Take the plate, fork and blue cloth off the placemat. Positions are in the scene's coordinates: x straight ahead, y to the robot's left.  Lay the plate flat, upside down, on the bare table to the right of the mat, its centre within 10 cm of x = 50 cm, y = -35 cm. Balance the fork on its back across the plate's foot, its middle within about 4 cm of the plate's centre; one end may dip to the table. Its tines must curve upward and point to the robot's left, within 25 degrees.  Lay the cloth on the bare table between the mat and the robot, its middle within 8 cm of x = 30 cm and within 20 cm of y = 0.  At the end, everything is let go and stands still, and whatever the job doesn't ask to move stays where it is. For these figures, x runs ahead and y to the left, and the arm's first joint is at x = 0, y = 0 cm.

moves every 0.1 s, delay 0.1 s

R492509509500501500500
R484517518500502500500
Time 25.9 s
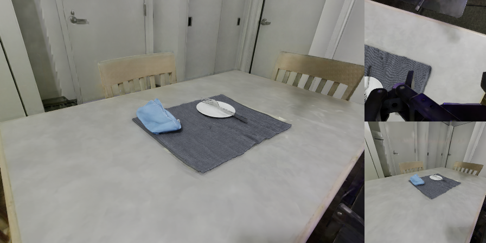C528 R551481317500600498444498417088e660419269

R475525527500504500500
R479521525500503499500
R477523528500504499500
R475523530501504499500
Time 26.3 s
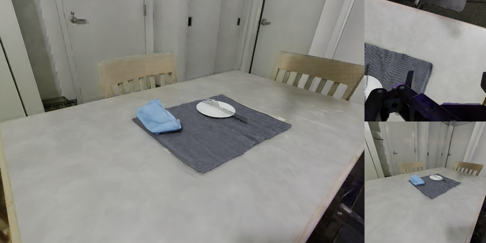C528 R546487321499600497442497419088e655417271

R471524534502504500500
R477517528502503499500
R476518529502504499500
R473518530502504499500
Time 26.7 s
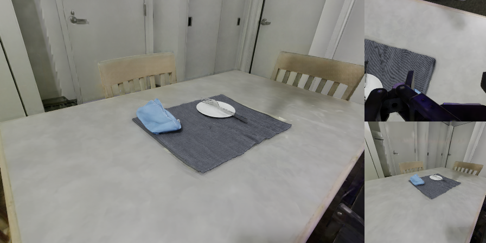C528 R540494328499600496439496421088e648413276

R469521534503504499500
R475516528502503499500
R473518529502504498500
R471519531502504499500
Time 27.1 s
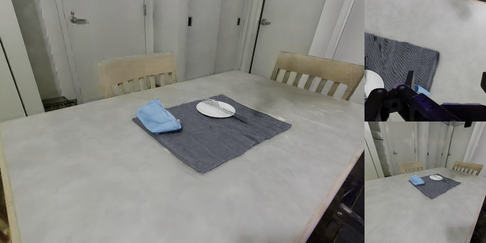C528 R534500335499600497437497422088e640411282

R468522534502505499500
R474517528502504499500
R473519529502504499500
R470520531502504499500
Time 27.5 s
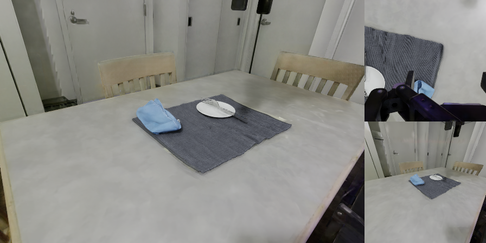C528 R528507342499600497434497425088e631410288

R467522534502504499500
R473517528501503499500
R472519529501504499500
R470520532502504499500
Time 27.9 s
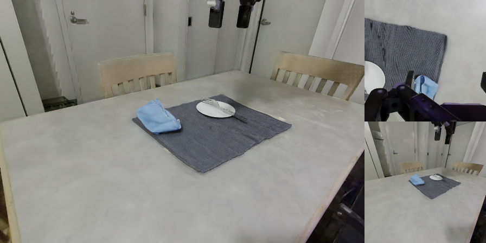C528 R522513349500600497432498427088e623410296

R467523535502504500500
R472518528502503500500
R472520529501504500500
R470521531501504500500
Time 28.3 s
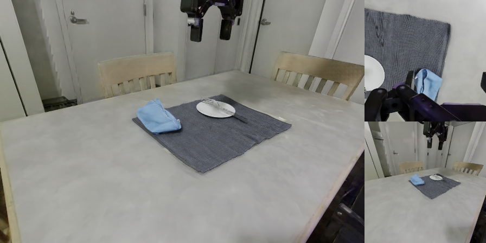C528 R515520356500600498430498429088e614412303

R467523535502505500500
R473518530502504500500
R472521531501504500500
R470522533501504500500
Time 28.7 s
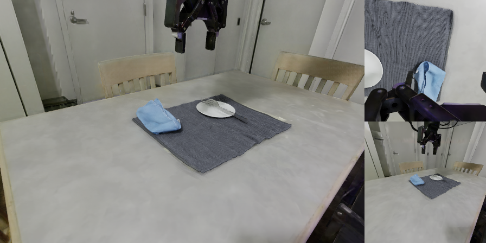C528 R509526363500600498427498431088e607415311

R468524537502504500500
R473519531502504500500
R472521532502504500500
R470522533502504500500
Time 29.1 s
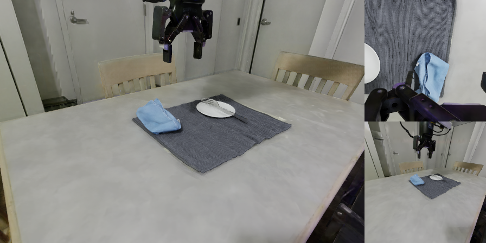C528 R502533370500600498425499434088e600420318

R467524537502504500500
R472519530502503500500
R472520530502503500500
R474519528502504500500
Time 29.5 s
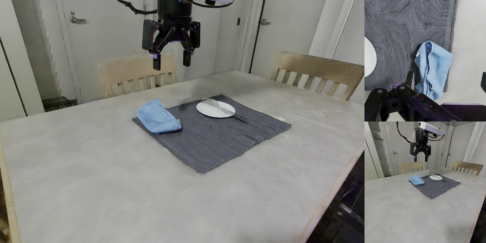C528 R496539377500600498423498436088e593426324

R474517527502504500500
R479512522502503499500
R481511520502502499500
R484509517503502499500
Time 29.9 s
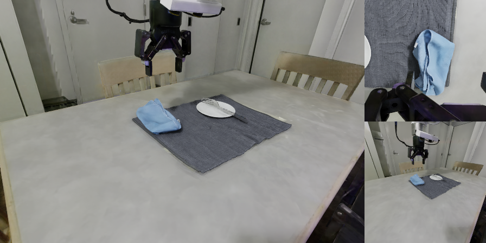C528 R491544382499600497422498438088e588431329

R486507516502502499500
R489505514502502498500
R490504514502502498500
R491504513502502498500
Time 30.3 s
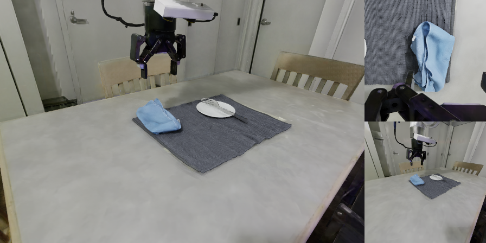C528 R488546385498600498421497439088e586435331

R492504512502501498500
R493504511502501498500
R493503511502501498500
R495502510502501497500
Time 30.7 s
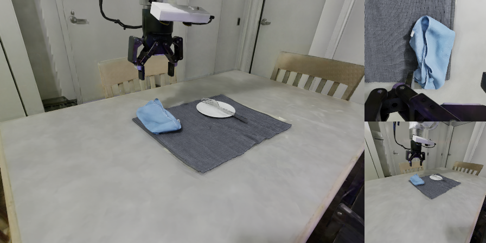C528 R486548387498600498421497439088e584437332

R496500508502501497500
R498499507502501497500
R498499506502501498500
R499498506501501498500
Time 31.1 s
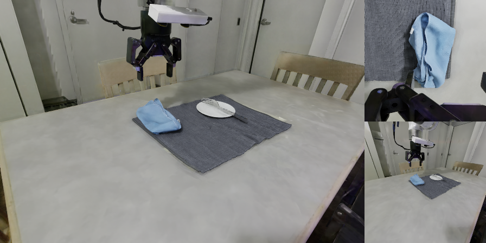C528 R485549387498600498421498439088e583438333

R499498506501501498500
R499499504
R499500503
hold
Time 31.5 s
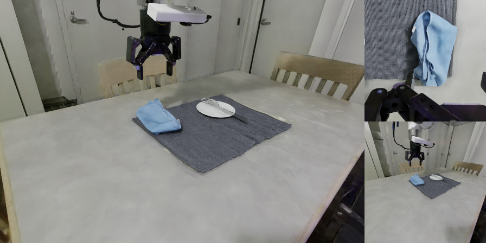C528 R485548389499600499420499440088e583439333

hold
hold
hold
hold
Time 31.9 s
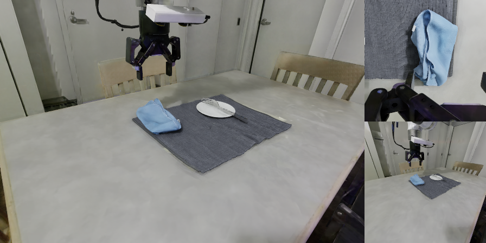C528 R485549389500600500420500440088e582440333

hold
R498513504500503500500
R496527509500506500500
R493540513500508500500
R491535512501506500500
R489539512501505502500
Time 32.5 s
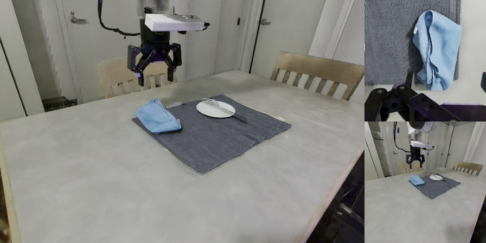C528 R486555391502600499417501445088e580443335

R488540511502505503500
R488543511502504503500
R490533509502503503500
R490531507501502503500
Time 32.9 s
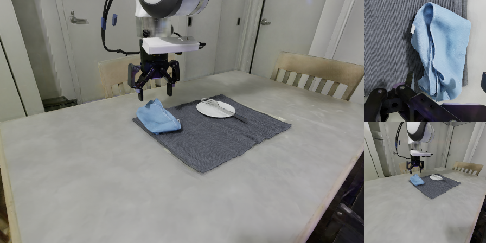C528 R485567393503600499414501448088e576450337

R491527506501501503500
R492525505502501503500
R492519504502501503500
R493517504502500503500
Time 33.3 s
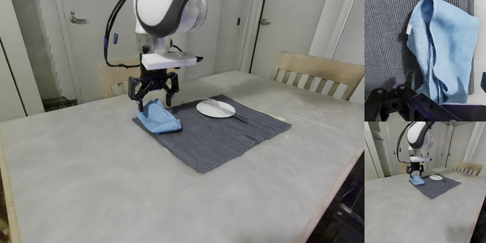C528 R484575393503600498414501449088e574455339

R493514504502500503500
R493513504502500503500
R494511504502500503500
R494511504502500503500
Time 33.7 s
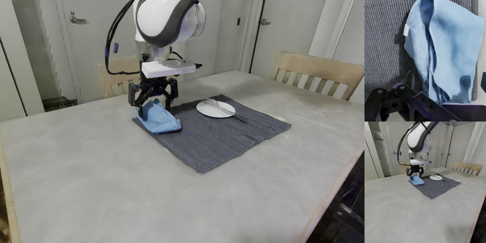C528 R484579393502600498414501449088e573457339

R494511504502500503500
R494509504502500503500
R494509504
R494508504
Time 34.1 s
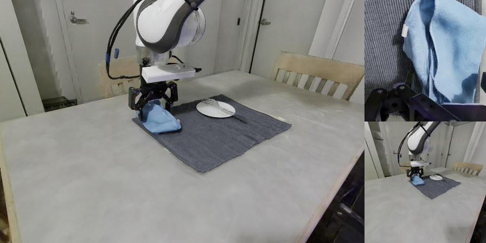C528 R484582393502600499414501449088e572459340

R494506504
R494504504
R495502504
R495501504
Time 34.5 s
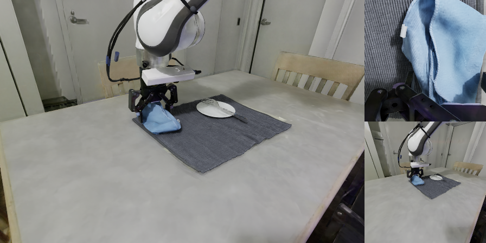C528 R483583393502600499414501449088e572460340

R496501503
R498501502
hold
hold
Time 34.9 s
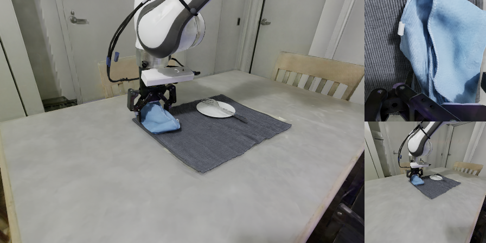C528 R482583394500600500414500449088e572460340

hold
hold
hold
hold
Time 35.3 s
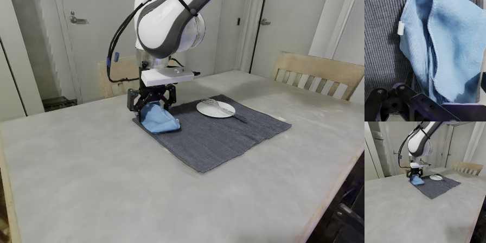C528 R482583394500600500414500449088e572460340

hold
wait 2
R501500499499500499460
R501500499499500499460
R501500499499500499460
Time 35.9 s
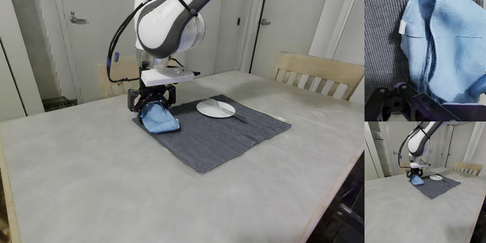C528 R482583394500600500414500449080e572460340

R502501499499500499460
R502501499499501499460
R502501499499501499460
R502501499499500499460
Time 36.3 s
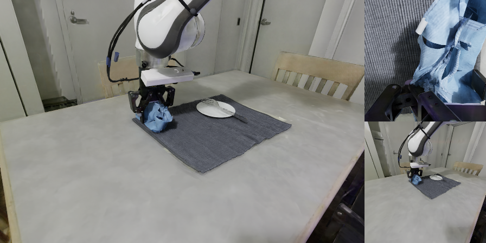C528 R482583394500600500414500449066e572460340

R502501499499500499460
R502501499
hold
hold
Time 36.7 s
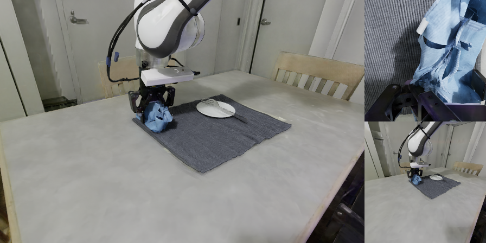C528 R482583394500600500414500450066e572460340

hold
R500477499
R500453499
R511442491500504501490
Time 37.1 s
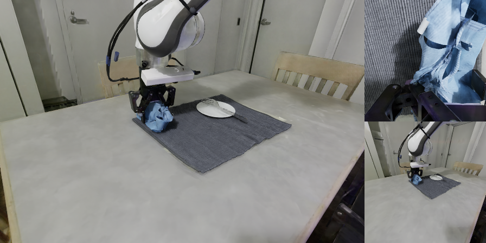C528 R483582394501600500414501450065e572459339

R522437482500509501490
R535451471500514500490
R545467463499518500490
R545480464499518500490
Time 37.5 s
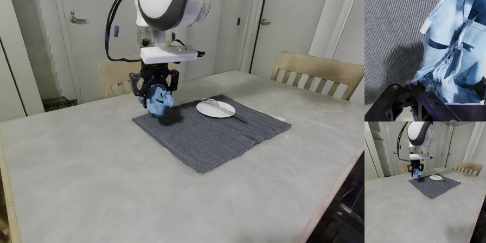C528 R486569392502600500410502457065e576449336

R544487464500518501490
R543490464501519502490
R543491464501519502490
R544490463501519502490
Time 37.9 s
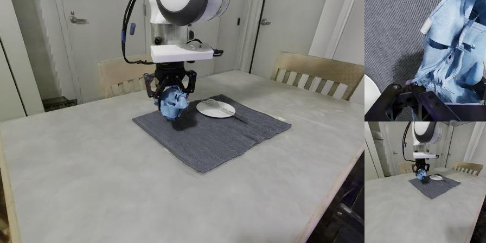C528 R498568383506600499404505474065e581439331

R544488463501519503490
R543488464501519503490
R544488464501520503490
R544488464502520503490
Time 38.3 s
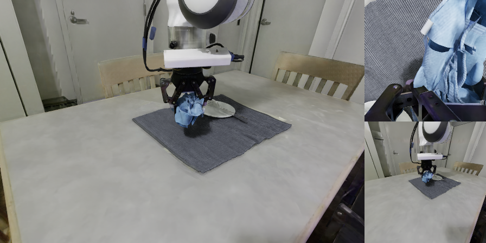C528 R510568375508600497401508492064e586431326

R543488464502520504490
R543489463502520504490
R543489463502520504490
R542489464502519503490
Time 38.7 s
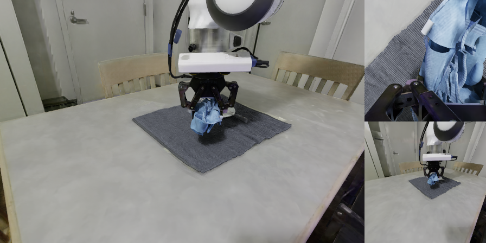C528 R522568366509600497401509512064e592425320

R542489464501519504490
R542489464501520504490
R542490465502520504490
R542491465502520504490
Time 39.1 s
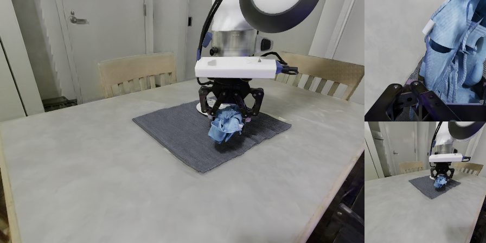C528 R534567357510599495405511530064e599420315

R542491464502520504490
R539492466502519504490
R538497466502520504490
R538502467502522504490
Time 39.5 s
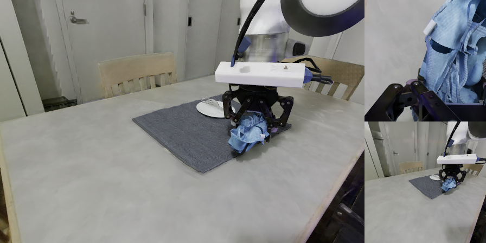C528 R546568349511599494413512548063e605416311

R529502474502517504490
R521510481502511504490
R513516487502506505490
R509520490501504505490
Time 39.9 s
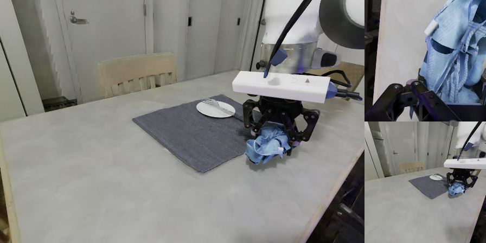C528 R555570342511599494421513560063e609414308

R505518492501503504490
R502518495501502504490
R499517497501501504490
R498515498501501504490
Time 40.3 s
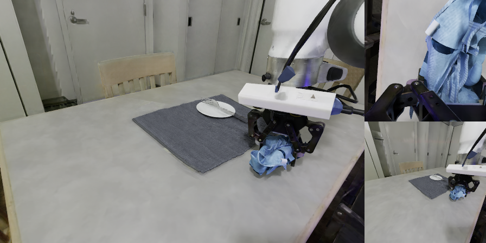C528 R557576340510599493422512561063e606415310

R498513498501501503490
R497511498501501503490
R496510499501501504490
R495509500502501504490
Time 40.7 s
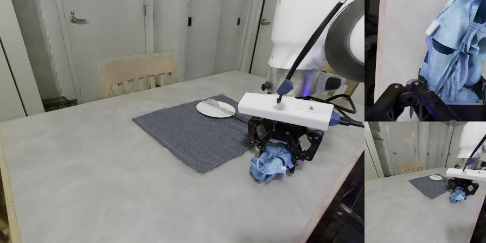C528 R558580340510599493422512562062e602417312

R495508500502501504490
R495508500501500503490
R495505501501500503526
R495503501501501503526
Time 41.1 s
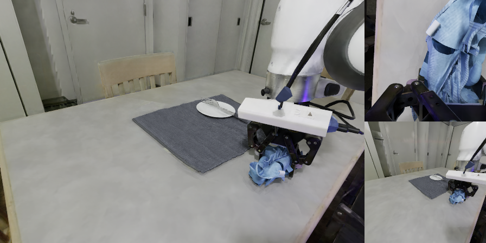C528 R558582339510599493422512562062e600418313

R495502501501501504526
R496502501501501504518
R495501501502500504509
R496500501502500504500
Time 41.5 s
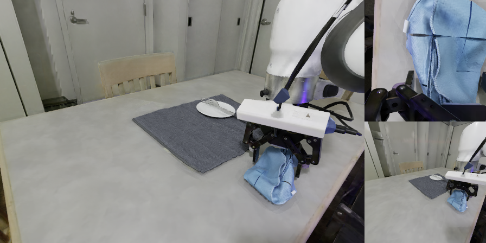C528 R558582340509599493423512562088e600419314

R498500499
hold
R502500498
R502499498
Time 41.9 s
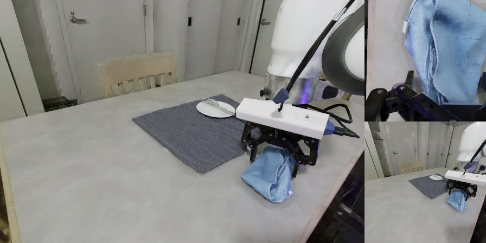C528 R557583340507600495422509563088e599419314

hold
hold
hold
hold
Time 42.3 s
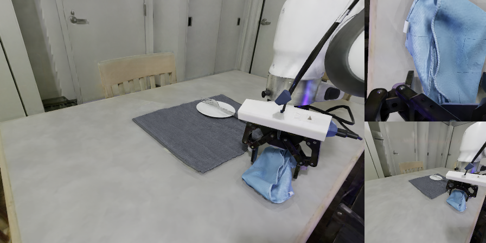C528 R557583340506600495422508562088e599419314

hold
hold
hold
hold
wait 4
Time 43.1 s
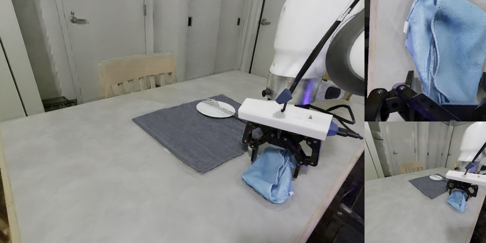C528 R557583340506600495422508562088e599419313

hold
hold
hold
R500476500
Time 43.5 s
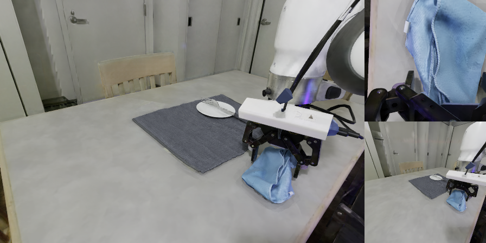C528 R557582340506600495422508562088e601418313

R500453500
R499433506
R499421512500499500500
R500434521500490500500
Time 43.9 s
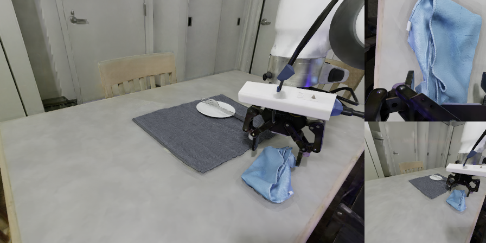C528 R556572340506600494422509563088e608414308

R500452529501482500500
R499474539501476500500
R497489548501474499500
R496498554501473498500
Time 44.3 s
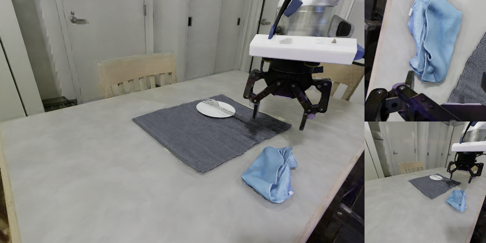C528 R554556347503600495413505549088e622410302

R494501559501472497500
R495505546501480496500
R494506547501480496500
R493506548501478496500
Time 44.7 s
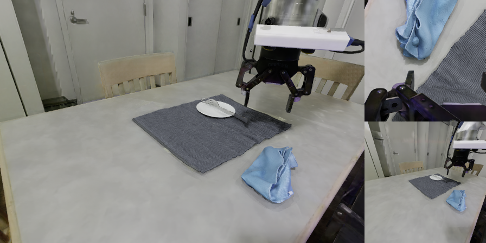C528 R552554359501600497404502526088e620411305

R495506540501482496500
R495505545500481496500
R495505549500478497500
R496505541500483497500
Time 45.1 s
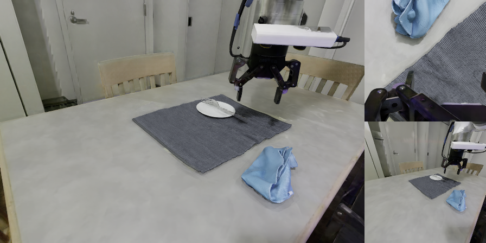C528 R550554369501600498400501506088e615413309

R495506545500482497500
R492506547499479497500
R493506538499484497500
R492506543499483498500
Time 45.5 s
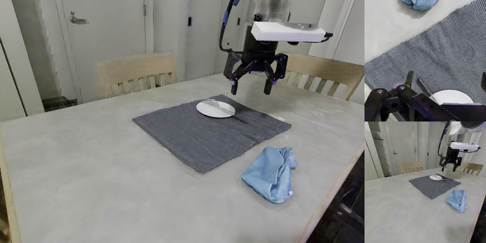C528 R548553380501600500401501486088e612414313

R491507546499480498500
R493507538499484498500
R492507542498482498500
R490507545498480499500
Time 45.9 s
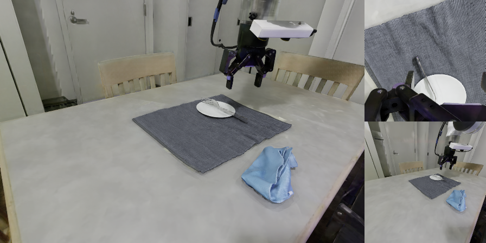C528 R546553390501600501405501468088e608417317

R491507537498484499500
R491508538498484499500
R490508536498484499500
R490508535498485499500
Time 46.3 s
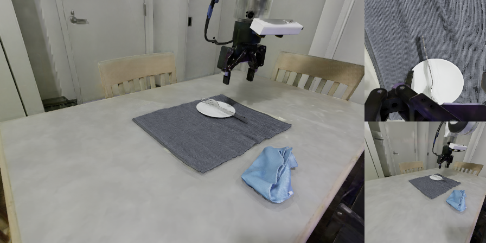C528 R545552399500600501412501452088e605419322

R492508527498489499500
R493509524498491499500
R493509522498492499500
R493508521498492499500
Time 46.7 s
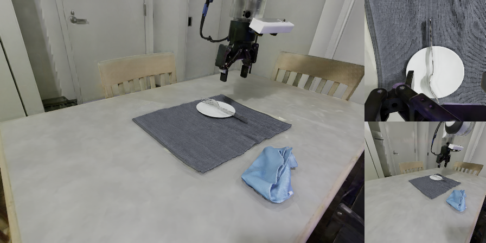C528 R543552406499600502419501441088e603421325

R494508519498493499500
R495508518498494499500
R496508517498495499500
R496508516498495499500
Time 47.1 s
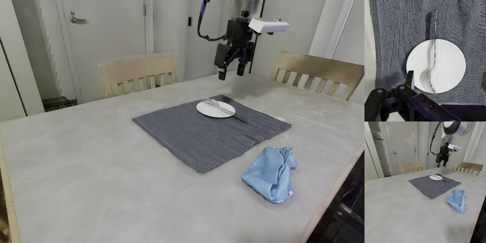C528 R542552410499600502424501435088e602423327

R496508516498496499500
R496508515497496499500
R496508512497497499500
R497508510
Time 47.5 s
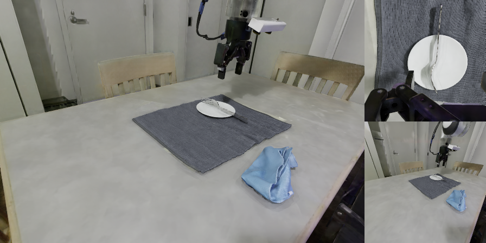C528 R541552412499600502427501432088e601424329

R497508509
R498508508
R498508507
R498508507
